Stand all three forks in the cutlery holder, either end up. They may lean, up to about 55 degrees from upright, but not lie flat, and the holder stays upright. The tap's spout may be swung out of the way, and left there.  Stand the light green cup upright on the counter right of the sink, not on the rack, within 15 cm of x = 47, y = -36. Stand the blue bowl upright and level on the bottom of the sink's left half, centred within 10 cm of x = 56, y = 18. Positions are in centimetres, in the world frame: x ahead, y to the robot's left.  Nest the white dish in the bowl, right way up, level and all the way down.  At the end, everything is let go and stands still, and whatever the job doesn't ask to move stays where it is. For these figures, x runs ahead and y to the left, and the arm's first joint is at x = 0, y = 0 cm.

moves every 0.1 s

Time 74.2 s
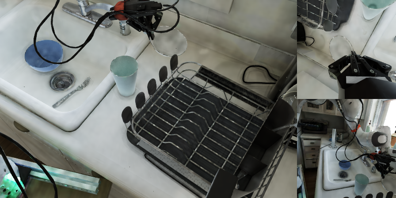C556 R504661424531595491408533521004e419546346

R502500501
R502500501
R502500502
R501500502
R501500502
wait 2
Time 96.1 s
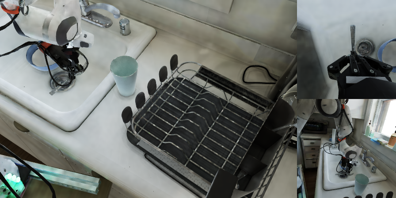C556 R421712421484597481427501568009e418556362

R494488490498502503491
R495489492
R498490494
R499494496
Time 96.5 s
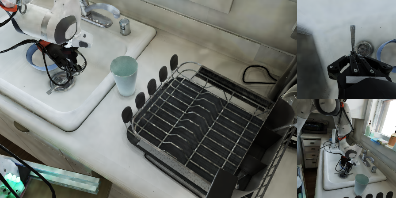C556 R420710419481596480428500569009e418555360

R499497498
hold
R500502501
R500503502
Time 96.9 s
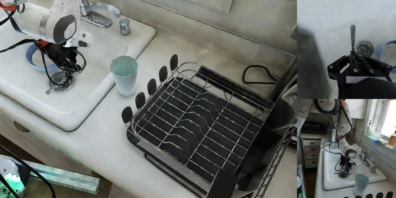C556 R419709418481596480428500569009e417553359

R501503502
R501503502
R501503502
R501503502
R501503502
R501503502
R502495500501501498491
R504488499501502497491
R509467494501505492491
R513447489501508488491
R517424481501511483491
R517408473501513480491
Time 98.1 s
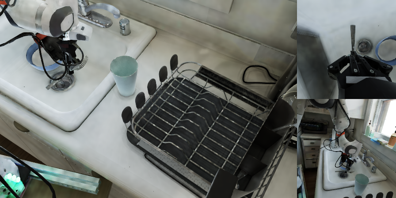C556 R423698418487598483433504574009e411547352

R518400469501514478491
R518398465501514476491
R521402462501514476491
R524407461502514476491
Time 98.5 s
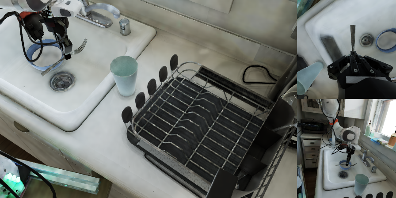C556 R429670413504599484445516582009e397534333

R530416459502514477491
R536423458502515477491
R543432456502515477491
R549439455502515477491
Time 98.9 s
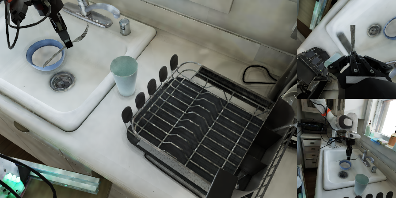C556 R439647403521596483460525588009e385530315

R558448452502515477491
R563455450502515477491
R569462447502515477491
R572466446503515478491
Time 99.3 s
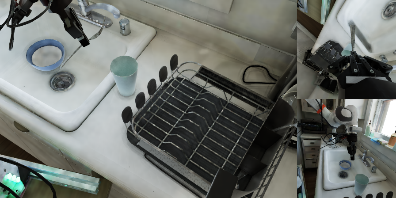C556 R458634390538590480478530593009e379531305

R574469446503514478491
R575470448503514478491
R575473451504513478491
R575475453504513478491
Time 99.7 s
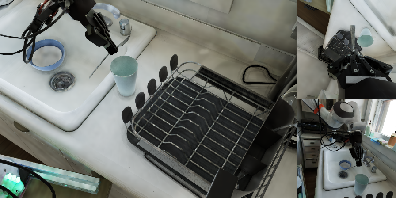C556 R481625373551582473498532595009e376531303

R576477455504512478491
R576479456504512478491
R578481458504512478491
R580484461503512479491
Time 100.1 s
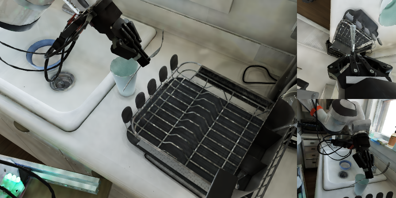C556 R502619357563570466518529594009e377531306

R583486463503512479491
R586489465503511479491
R589492467504511479491
R591494467504511480491
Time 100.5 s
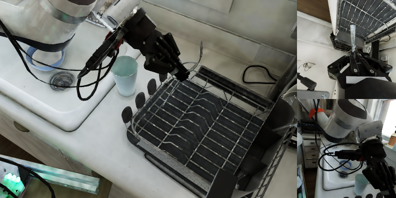C556 R525614342571556457536523590009e387530311

R592496468504510480491
R593497468504510480491
R593498468504510479491
R593498468503510479491
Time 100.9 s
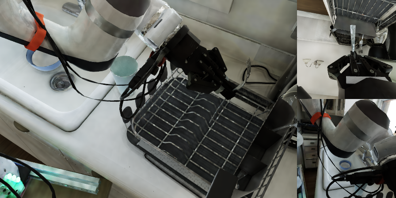C556 R548613329574544449551513585009e404532316

R586498472502509481491
R579499475502508482491
R562505485501506486491
R547512492501503489491
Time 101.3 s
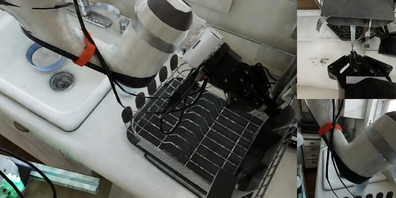C556 R567614319574534442560504580009e420537320

R531519500500501492491
R520524504500499495491
R514529504501499497491
R512533503502498498491
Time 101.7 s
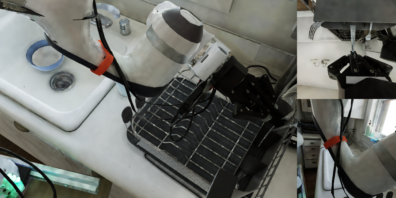C556 R572622318573533441562502578009e427542322

R512536502502498499491
R513539503503497500491
R514541503503497500491
R515542504504496501491
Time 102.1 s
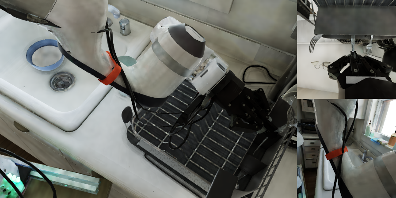C556 R572634317572536440563503578009e432545324

R515537504504496500491
R514532505504496500491
R513520506503496499491
R511511507502496499491
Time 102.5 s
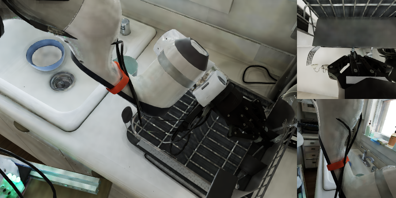C556 R573643316571539441563503577009e437548325

R511504507502496498518
R510501506502496498518
R509500506502496498517
R508501506502496498507
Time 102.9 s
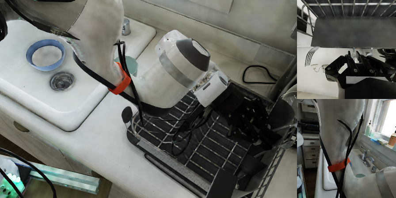C556 R574643316571538441563503577027e437549325

R508502506502496498500
R507503506502496498500
R506503505501497499500
R504502503
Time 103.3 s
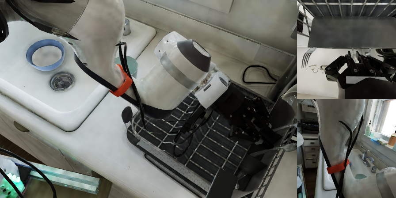C556 R576644317573538443561501579026e438549325

R503501503
R502500502
hold
hold
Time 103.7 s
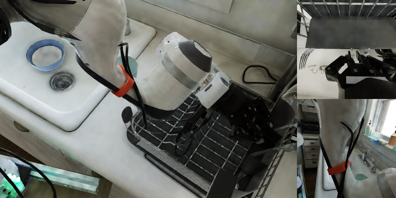C556 R576644318573538444561501580026e438550325

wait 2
R492496505500500500505
R485493510500500500505
R474486518500500500512
R463479524500500500508
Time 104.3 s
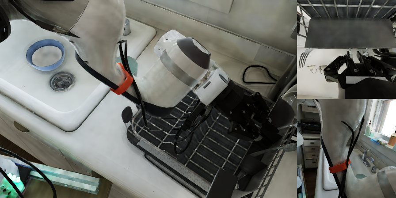C556 R576643321574538445559500581037e437549326

R454469525500501500527
R448462523500503500521
R447458519500504501536
R447457516499504502527
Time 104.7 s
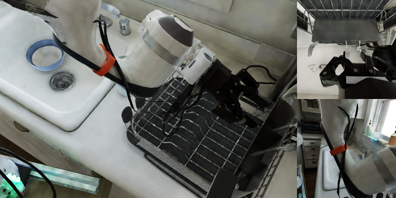C556 R567633330576537447558497581066e429543326

R453464511498503503526
R458471506497503503517
R467483500497503503508
R474493495497503504500
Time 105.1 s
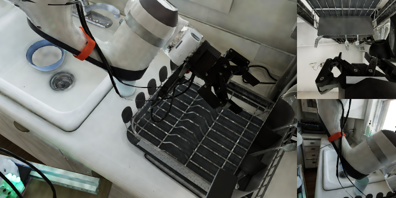C556 R561625335576537447558497581088e421539324

R479498493498503504500
R482500493498503504500
R483500494498503504500
R484499494498503503500
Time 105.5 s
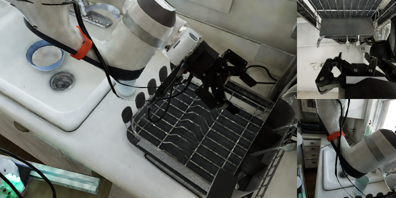C556 R559625334575538446559498581088e420538324

R486498496498502502500
R489497498
R493498499
R497499499
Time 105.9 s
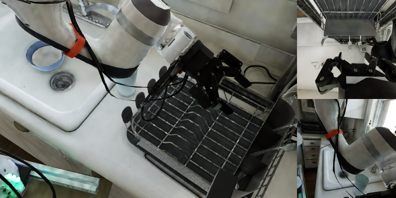C556 R556625333574538444560500580088e418537323

hold
R502501500
R503501501
R503501501
R503501501
R503501501
R503501501
R503501501
R503501501
R503501501
R503501501
R503501501
R503500501
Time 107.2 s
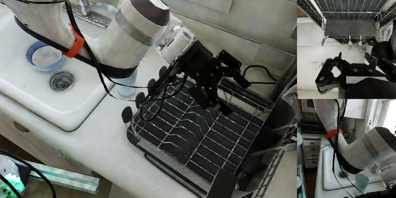C556 R555625333574538444560500580088e417537323

R503500501
R502499500
hold
hold
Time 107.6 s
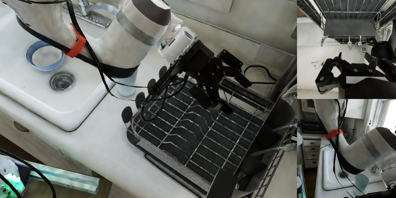C556 R556625333574538444560500580088e418537323

hold
hold
hold
hold
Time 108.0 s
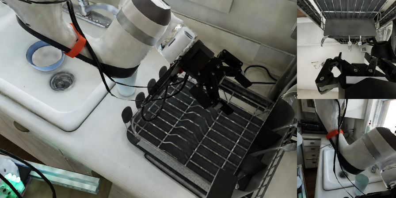C556 R556625333574538444560500580088e418537323

done
